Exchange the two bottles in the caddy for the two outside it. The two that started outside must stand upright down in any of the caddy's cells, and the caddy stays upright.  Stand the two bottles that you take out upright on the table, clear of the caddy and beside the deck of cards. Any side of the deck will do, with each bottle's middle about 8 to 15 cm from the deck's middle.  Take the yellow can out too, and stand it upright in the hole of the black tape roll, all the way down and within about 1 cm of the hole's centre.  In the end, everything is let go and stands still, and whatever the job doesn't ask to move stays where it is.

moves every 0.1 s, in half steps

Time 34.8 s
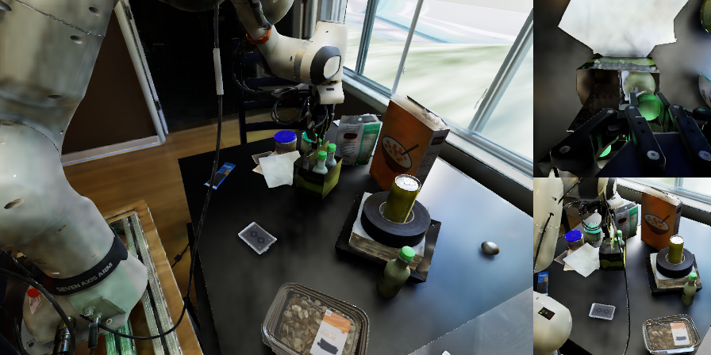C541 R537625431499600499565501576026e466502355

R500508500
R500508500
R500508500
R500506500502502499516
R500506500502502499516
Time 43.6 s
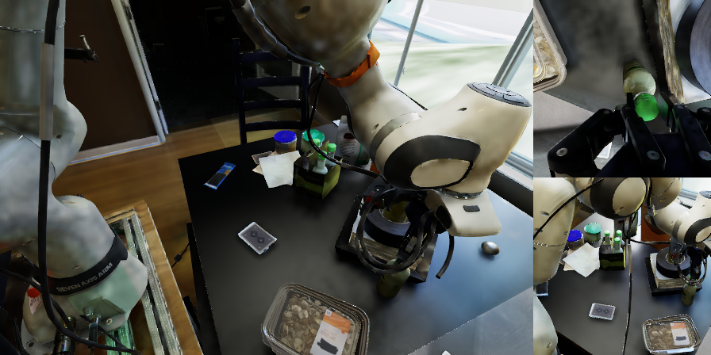C541 R567626328500600500568500574031e470493320

R499498496500500500468
R499496498500500500470
R500496500500500500474
R500474500500500500474
R500454500500500500474
R498412501
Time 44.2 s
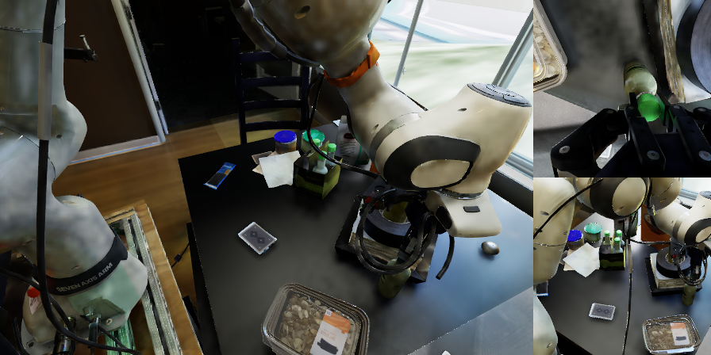C541 R568626327500600500568500574026e469492320

R496370501
R476340516
R460326531
R460366531
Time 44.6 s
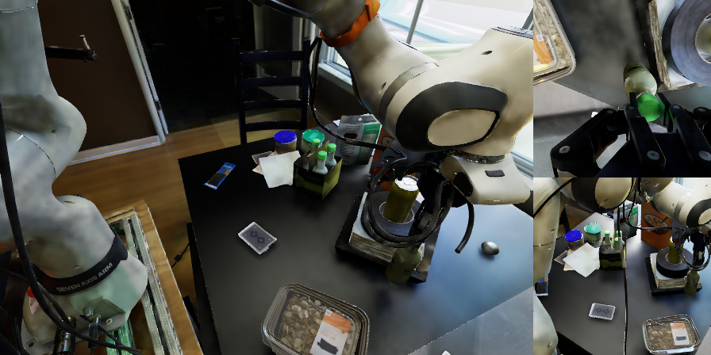C541 R567608328501600500567499574026e462486320

R441384551
R423398567
R410402589
R401396603500504504490
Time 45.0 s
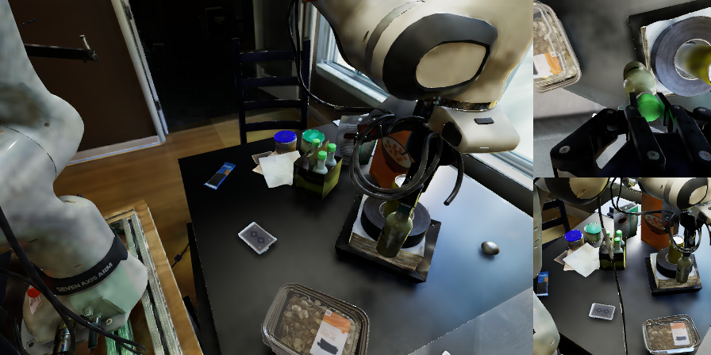C541 R560595338501600500566499575026e452480321

R407404601499506503490
R415416589499506503490
R423428578498506501490
R443446551499506503490
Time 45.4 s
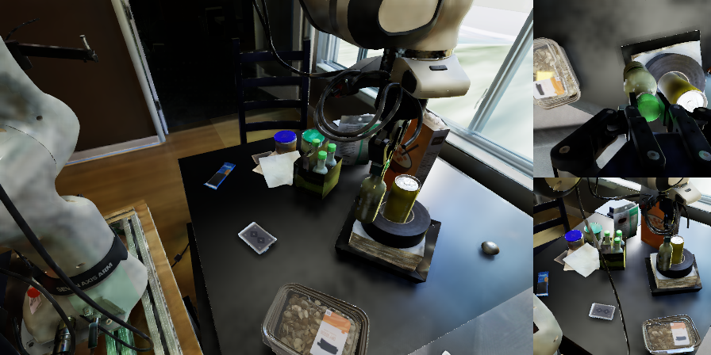C541 R551586351501600501566499575026e442476323

R447450551499506503490
R447450557499506503490
R446446571499508503490
R452452558499506503490
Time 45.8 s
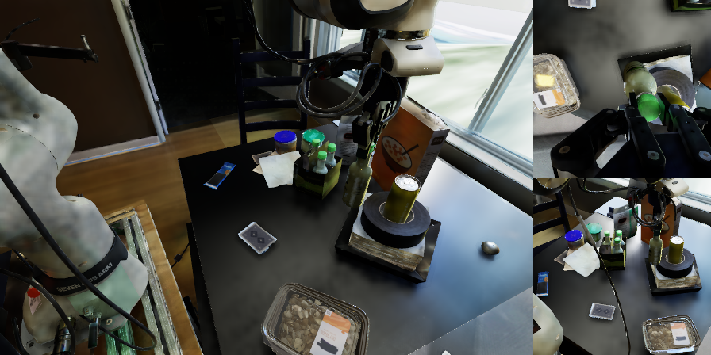C541 R545581360500600501566499575026e437475324

R451450562498506501490
R452450564498506501490
R449448574498506501490
R456454558497506503490
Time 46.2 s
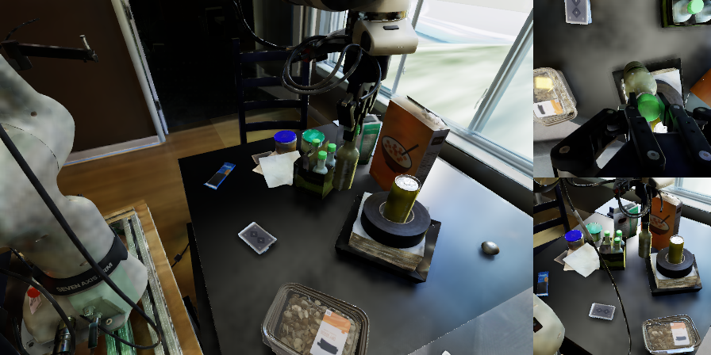C541 R541578369501600501566499575026e434474325

R458454562497506503490
R460452567499508503490
R461448580498508501490
R469452564498506501490
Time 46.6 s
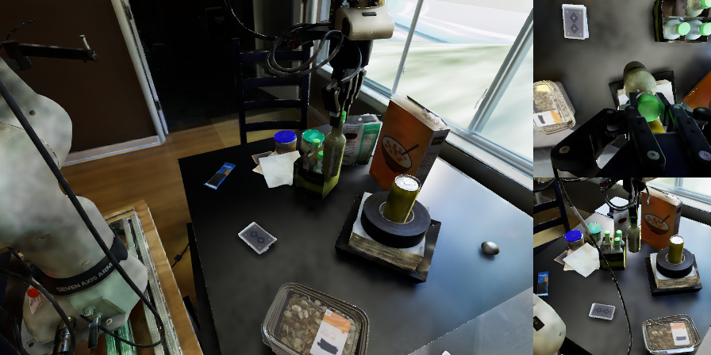C541 R535575380501600501566499575026e432474326

R469450570498506501490
R472452571497506503490
R470450583497506503490
R479456566497506503490
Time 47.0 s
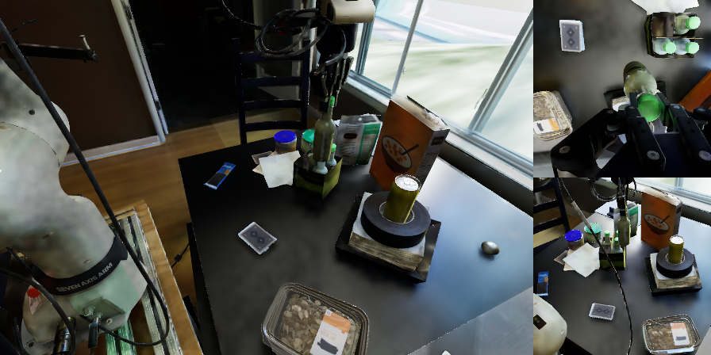C541 R530571390501600501566499575026e431474328

R482460574497506503490
R486466579497506503490
R490470584497506503490
R492474594496506501490
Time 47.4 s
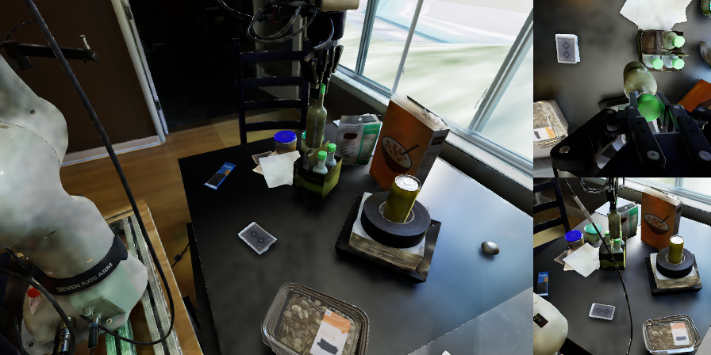C541 R527569401501600502566498575026e432474330

R496478598496506501490
R500480577494506502490
R508494576494506502490
R515506576494506500490
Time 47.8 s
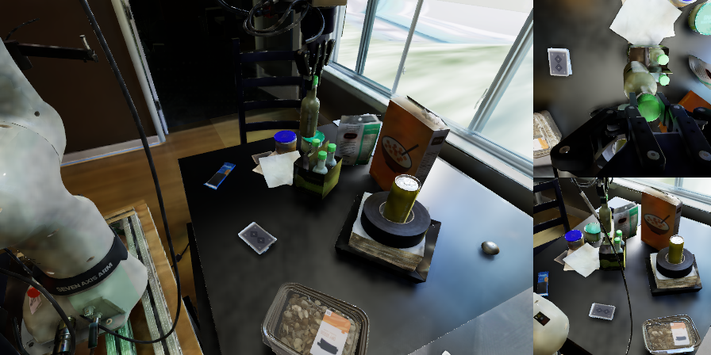C541 R525569413500600503566498575026e437476334

R518532562494506500490
R519556548494506500490
R519572531496506500490
R521576520497506497490
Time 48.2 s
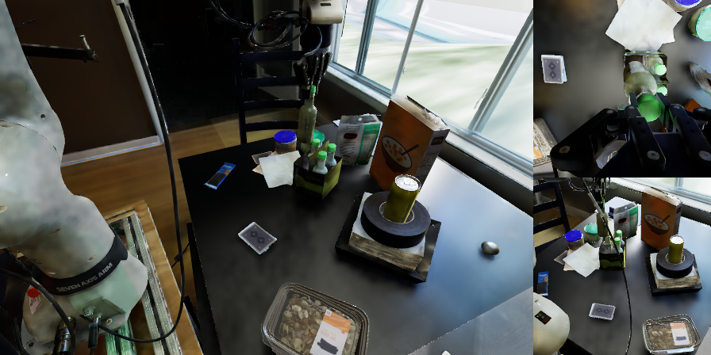C541 R525579419498600501566501575026e443479338

R518552514497504497490
R512544508496504495490
R509536507498504494490
R509532505498506494490
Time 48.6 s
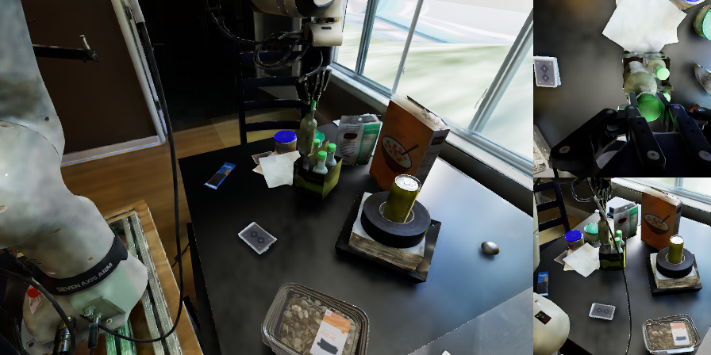C541 R526588420497600501566501575026e448482340

R506526504498506494490
R508522503498506494490
R508516503497504493490
R510512503497504493490
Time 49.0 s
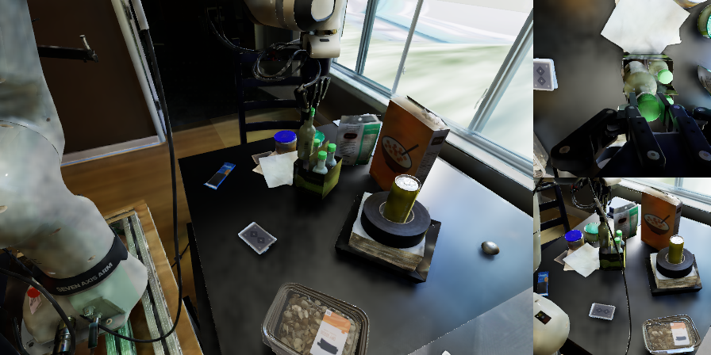C541 R526594420497600501566501575026e449483341

R510508503498504494490
R508508503498504494490
R510508503498504494490
R510508503496504495490
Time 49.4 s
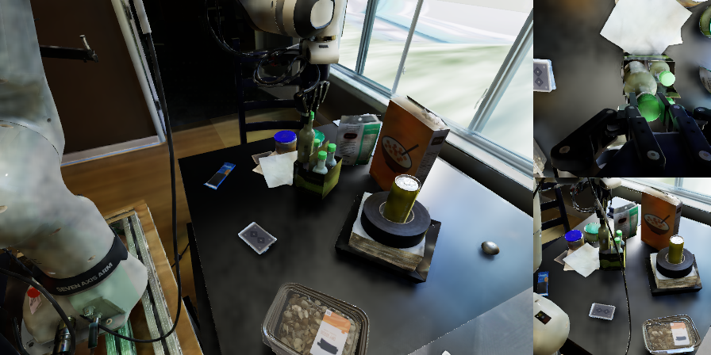C541 R526597420497600501566501575026e450483341

R510502503496506495490
R510496503498506494490
R510492505497504493490
R510490505497504493490
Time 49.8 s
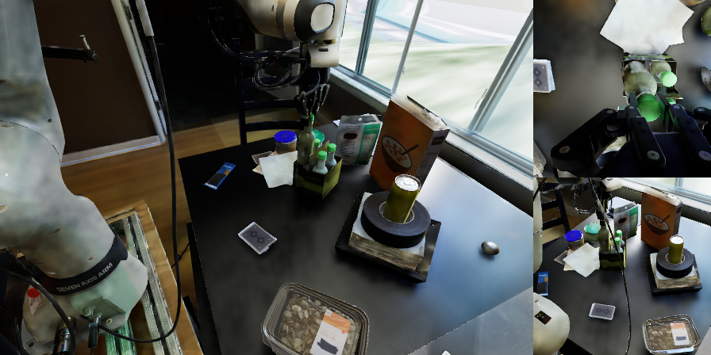C541 R526598420497600501566501575026e451484341

R508488503498504494490
R508488503498504494490
R506488504498504494490
R505490502
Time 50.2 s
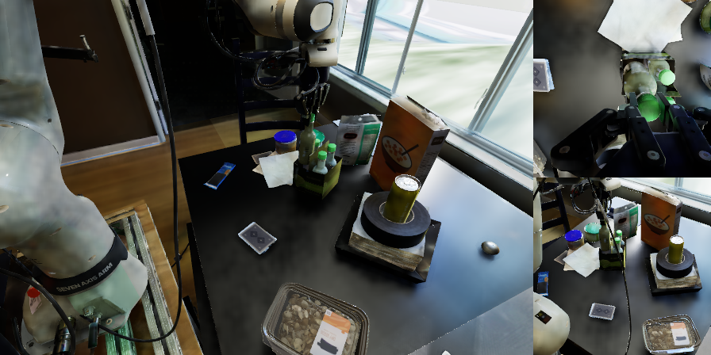C541 R527598420499600500567500574026e451484342

R504490500
R503490501
R504492499
R501494497
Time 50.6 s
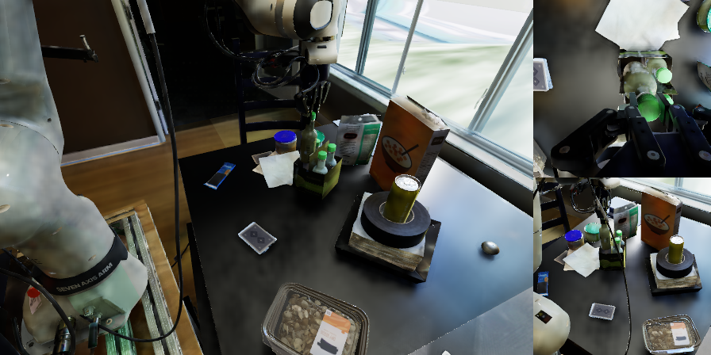C541 R528597421501600500568499573026e450484342

R499498496
R497500497
R497500497
R497500497
R497500497
R497500497
R497500497
R497500497
hold
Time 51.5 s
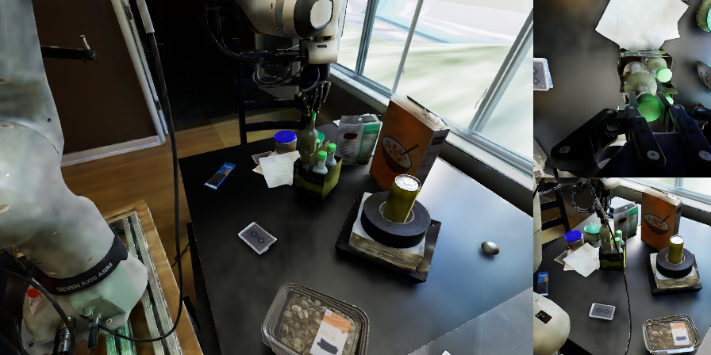C541 R528597421500600500568500573026e450483342

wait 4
R498504501
R496510501
R496520501
R496528501
R496540501
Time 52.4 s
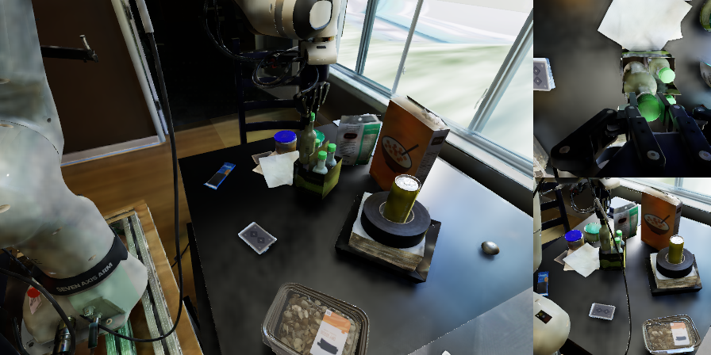C541 R527598420500600499568501573026e450484342

R500548504
R505558507
R508564510
R508572510
